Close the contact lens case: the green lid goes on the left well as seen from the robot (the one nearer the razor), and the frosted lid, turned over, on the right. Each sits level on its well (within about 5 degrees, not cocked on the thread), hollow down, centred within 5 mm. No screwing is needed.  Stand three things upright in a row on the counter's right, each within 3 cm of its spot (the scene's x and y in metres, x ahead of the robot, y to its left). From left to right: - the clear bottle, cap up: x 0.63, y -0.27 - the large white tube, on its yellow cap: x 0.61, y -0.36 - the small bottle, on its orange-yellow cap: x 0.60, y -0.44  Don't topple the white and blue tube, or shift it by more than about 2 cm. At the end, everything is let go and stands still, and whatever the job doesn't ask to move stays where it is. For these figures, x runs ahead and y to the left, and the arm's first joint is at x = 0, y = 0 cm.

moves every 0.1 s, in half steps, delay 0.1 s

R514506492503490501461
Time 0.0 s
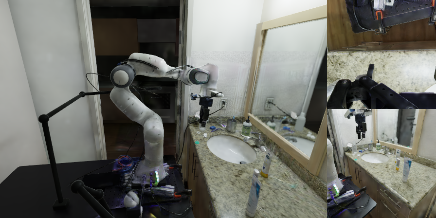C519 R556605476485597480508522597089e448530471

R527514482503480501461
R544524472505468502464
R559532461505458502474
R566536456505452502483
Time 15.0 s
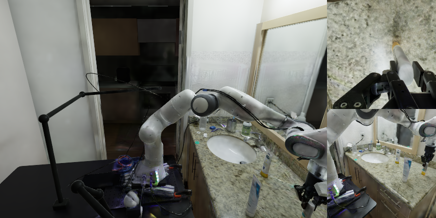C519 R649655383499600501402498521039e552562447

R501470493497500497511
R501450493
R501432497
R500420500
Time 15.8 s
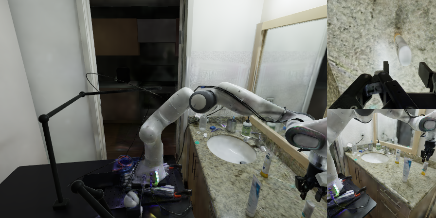C519 R652643387502600502402502520050e550557449

R484458568496502506500
R481462572496504506500
R479466572495504504500
R477466571495504504500
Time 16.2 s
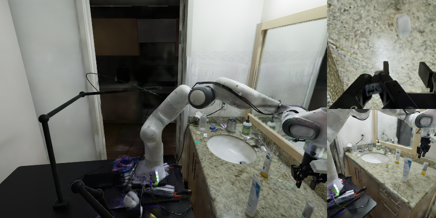C519 R653639399501600502402501520050e548553454

R478468571495504504500
R480470570
R483472571
R485472570
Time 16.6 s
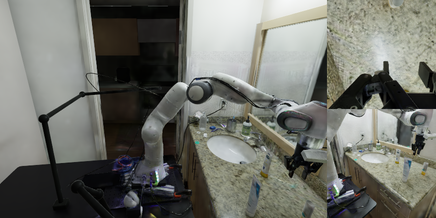C519 R653636411499600502402499520050e546549459

R487474569
R488474568495502498500
R490474568495502498500
R490474568494502496500
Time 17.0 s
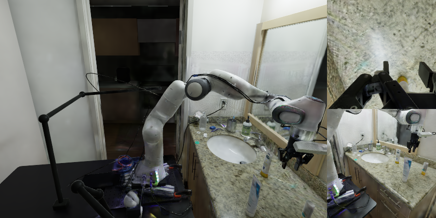C519 R653634423498600503402498520050e543545463

R492474567492502497500
R492476567492502497500
R492476567493502499500
R494476566494504496500
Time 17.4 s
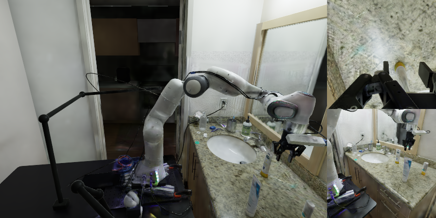C519 R653632435498600503402498520050e541542467

R493478564494504496500
R495480563494504496500
R493482540492502497500
R494486535492502497500
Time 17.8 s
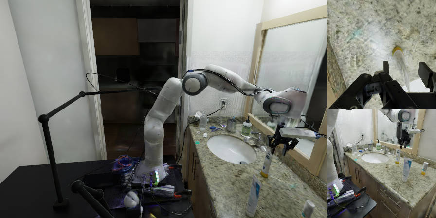C519 R653630447498600503402498520050e539540470

R496488530492502497500
R496490530494504496500
R497488519494502496500
R497488514494502496500
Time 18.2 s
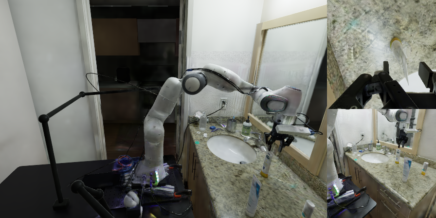C519 R653630453498600503402497520050e538540472

R498488510494502496500
R498488510494504496500
R498490510492504497500
R498490510492502497500
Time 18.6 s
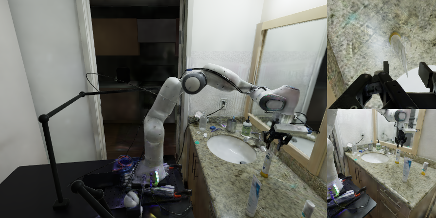C519 R653630456498600503402497521050e538540473

R498490510492502497500
R497488508494502496500
R496488502493502494500
R496488495493502494500
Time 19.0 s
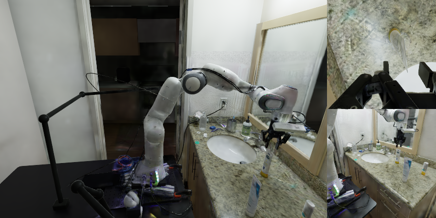C519 R653630459498600503402497520050e538539473

R496488491494502496500
R495488489494502496500
R498488490494502496500
R497490493494502496500
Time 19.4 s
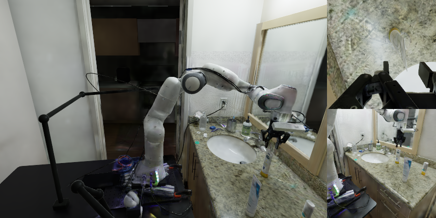C519 R653630459498600501402498521050e537539473

R498492495
R497498499
R499500498
hold
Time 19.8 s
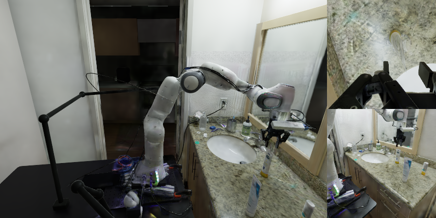C519 R652628458500600500402500521050e536538473

hold
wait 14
R499524498500486500500
R496548495500472500500
R491566495500460500500
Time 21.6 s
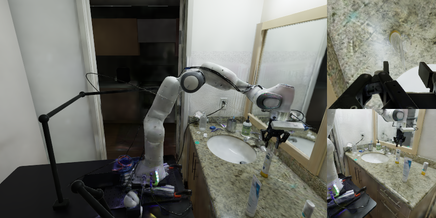C519 R653630458500600499402500518050e536538473

R487574495501456502500
R486560497501462502500
R487548499502474499500
R490536502502484499500
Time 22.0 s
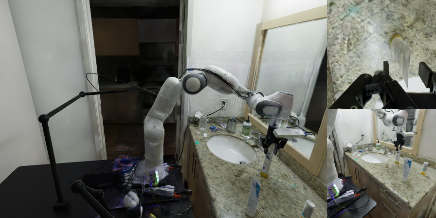C519 R652640457499600499400499501050e538540473

R490530502502490499500
R491526504502494499500
R491526504
R491522504
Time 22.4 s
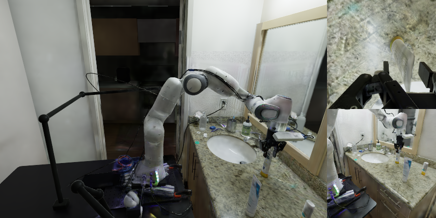C519 R652644457499600499400499499050e539540473

R491522504
R493522503
R493518503
R493514503
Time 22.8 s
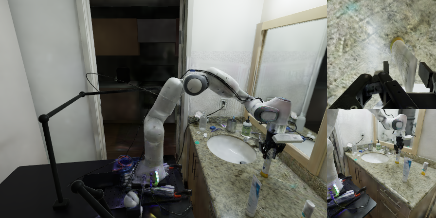C519 R652647457499600499400499499050e540541473

R493508503
R493504503
R491502504
R491502504
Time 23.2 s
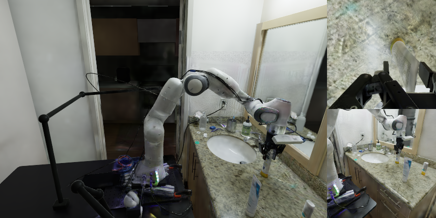C519 R652648457499600499400499498050e540541473

R491502504
R493500503
R493496505
R495494504
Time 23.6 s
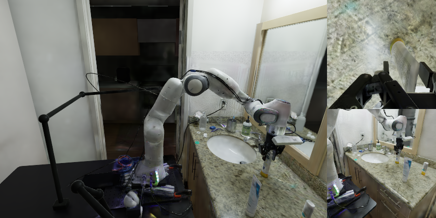C519 R651649457499600499400499497050e540541473

R495494504
R497494503
hold
hold
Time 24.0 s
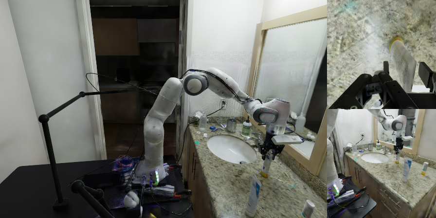C519 R651648457500600499400500497050e539541473

hold
hold
hold
hold
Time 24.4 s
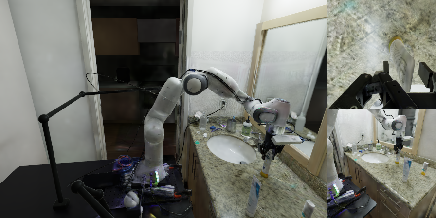C519 R650648457500600500400500497050e539540473

hold
R502502499500500500460
R502502499500500500460
R502500499500500500460
R502500499500500500464
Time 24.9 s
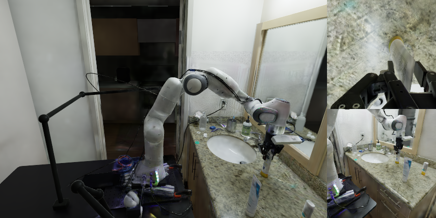C519 R650648457500600500400500497028e539540473

R502500499500500500473
R502500499500500500482
R502500499500500500491
hold
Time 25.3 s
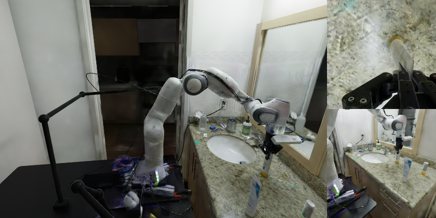C519 R650648457500600500400500497003e539540472

R501486497
R502472495
R501458482
R500446470
R495444450
R491448434
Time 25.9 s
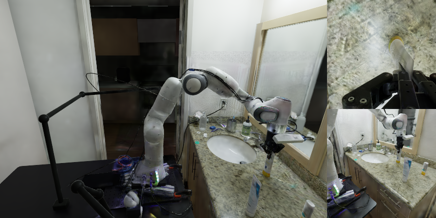C519 R652643454502600500400502497003e538540471

R489456424
R489464420
R490472422499498507497
R491476423501498506497
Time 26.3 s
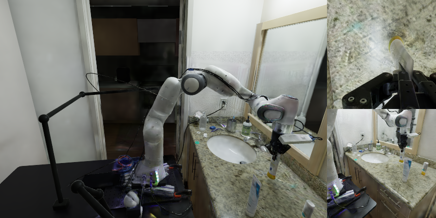C519 R651639442502600500400502497003e537539468

R494482422
R496486421
R501494421
R501498421
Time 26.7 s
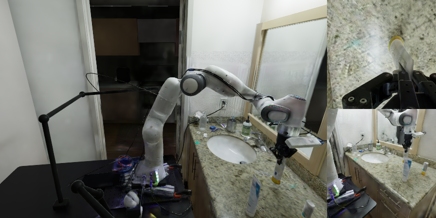C519 R649637430502600500400502497003e537540464

R503504422
R503506422
R505508421
R505510421
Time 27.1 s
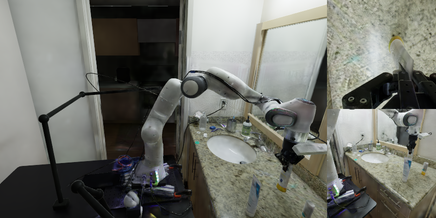C519 R649638418502600500400502497003e539542460

R505516426
R505518432
R505516447
R506518463
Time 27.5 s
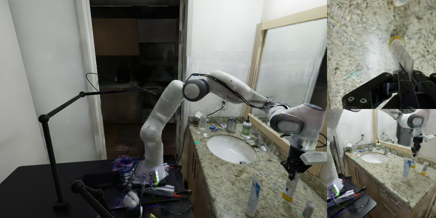C519 R649641407502600500400502497003e542545456

R506518473
R506518480
R506514484
R506514489
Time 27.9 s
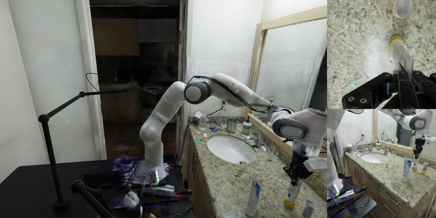C519 R648644403501600500400501496003e543547454

R506514493
R507514497
R509516496
R509514496
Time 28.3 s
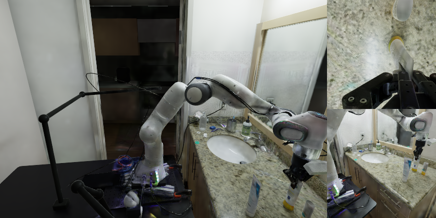C519 R648647403500600501400500496003e544548454

R511510495
R511504495
R511502495
R511502495
R511502495
R511502495
R511502495
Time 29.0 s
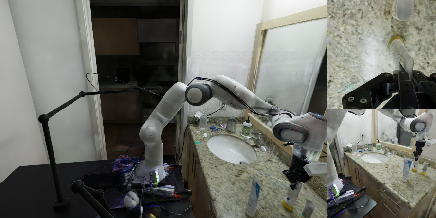C519 R648648403499600501400499496003e545549454

R509502496
R505502498
hold
hold
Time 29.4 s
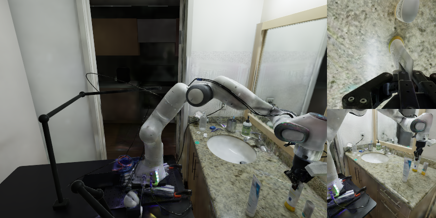C519 R650648402500600500400500496003e546550453

R496502500
R494502501
R494502501
R494502501
R494502501
R495502502
R495502502
R495502502
R495502502
R495502502
R495502502
R495502502
R496502502498500501540
R496502502498500501540
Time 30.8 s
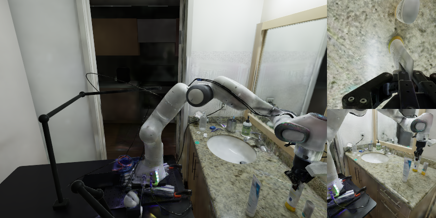C519 R650648402500600500400500496007e546550453

R496502502498500501540
R499496503498500501534
R503472501499500498526
R503450501499500498517
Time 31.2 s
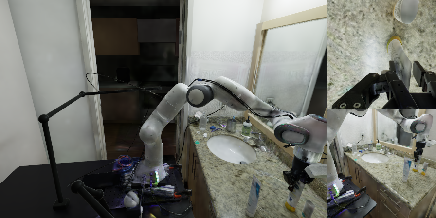C519 R649649402499600501400499496041e546550453

R502416499499500498509
R500390500
R496392506
R492404512497502499500
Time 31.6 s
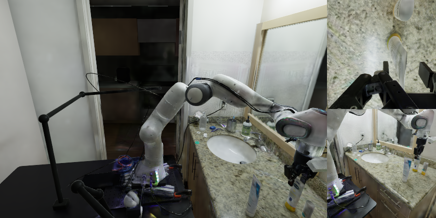C519 R649638403500600501400500496050e544548454

R481430530
R471450550496506502500
R459470570496506502500
R447484584496506502500
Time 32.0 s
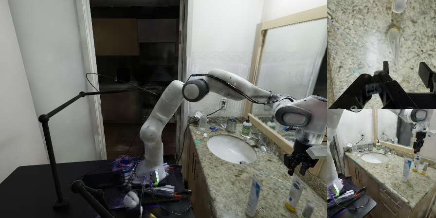C519 R648630408500600501400500497050e540543456

R446488576
R446494576497506497500
R446500576498506495500
R453502567498504495500
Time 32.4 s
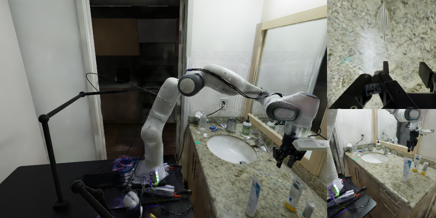C519 R641630420497600502400497500050e534537461

R451506572495504493500
R452508575495504493500
R456506569495504493500
R454508575495504493500
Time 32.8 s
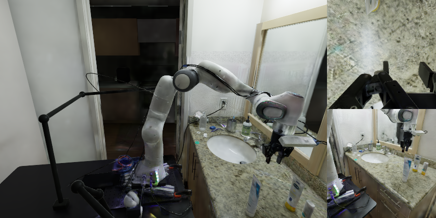C519 R635633431496600502400496501050e527533464

R454508575495504493500
R457508567495504493500
R456510569495504493500
R455512572496504491500
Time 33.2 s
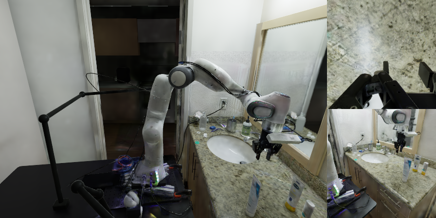C519 R629635442496600502400496503050e522529467

R461510565496504491500
R458510569496504491500
R455510572494504492500
R460508563494504492500
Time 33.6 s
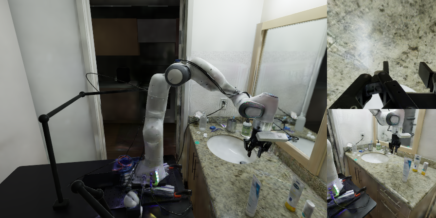C519 R623639453496600502400496505050e516527469

R460510568494504492500
R459510570497504493500
R463508564497504493500
R462510567496504491500
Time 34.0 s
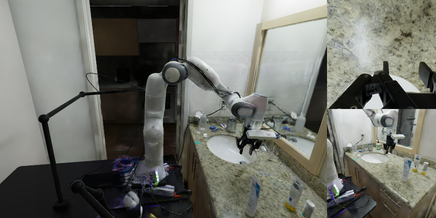C519 R617642463496600502400495507050e512525470

R461512570496504491500
R464510564494504492500
R462510567494504492500
R461510570496504491500
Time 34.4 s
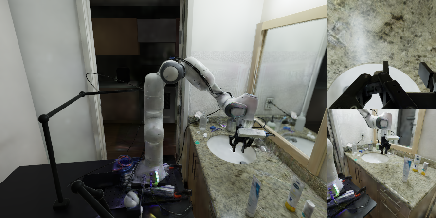C519 R612645474495600502400495508050e508524472

R466508563496504491500
R463510566496504491500
R462512569496504491500
R465510561496504491500
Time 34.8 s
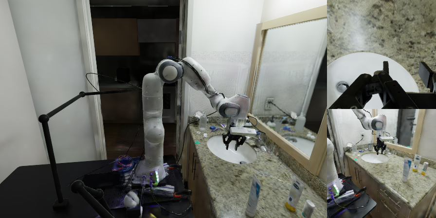C519 R606648485495600501401495510050e506523474

R463510566496504491500
R462512569498504490500
R468508562498504490500
R465510565498504490500
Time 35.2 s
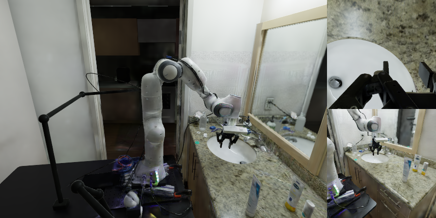C519 R600652495495600501401495512050e504523475

R465512570498504490500
R469510564499504492500
R467512569499504492500
R466512572500504491500
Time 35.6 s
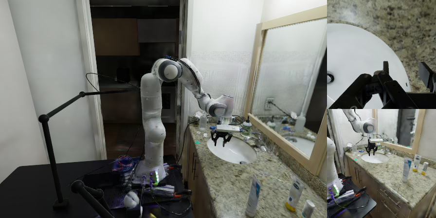C519 R594655505495600500401495513050e502523477

R470510566500504491500
R467512569500506491500
R465514574500506491500
R469512568500506491500
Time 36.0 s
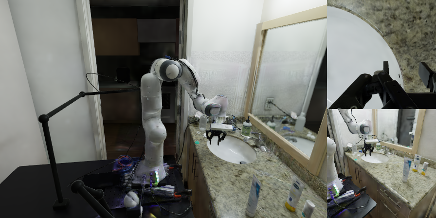C519 R589657516496600499401496515050e502523479

R467516573501504493500
R468518577501506493500
R473518568503504492500
R472522576503506492500
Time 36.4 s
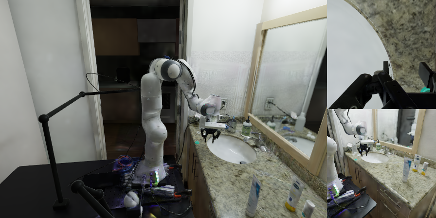C519 R582660526497600499401497517050e501523481

R471524578501506493500
R473522573502506495500
R473522573502504495500
R478520569502504495500
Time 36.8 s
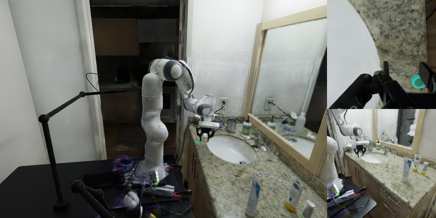C519 R576663536497600499402497519050e503524483

R482518564501504493500
R490516557501502493500
R496512550501502493500
R502510545501502493500
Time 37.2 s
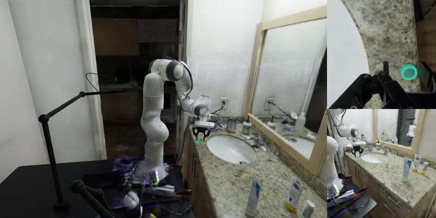C519 R571666543497600499402497521050e504524486

R504508540502502495500
R505506537502500495500
R506506534502500495500
R505504533503500492500
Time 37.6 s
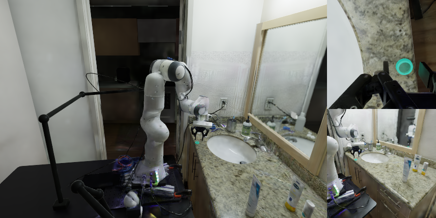C519 R570667547496600499402497521050e505525487

R505504533503500492500
R505504531501500493500
R507502525502500495500
R510502522502500495500
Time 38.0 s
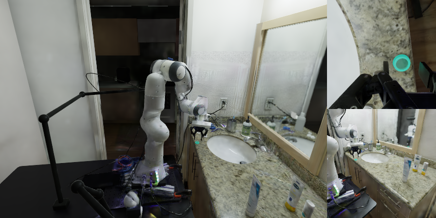C519 R569668549497600499402497522050e506525488

R512500519502500495500
R512500517502500495500
R512498517502500495500
R512498517502500495500
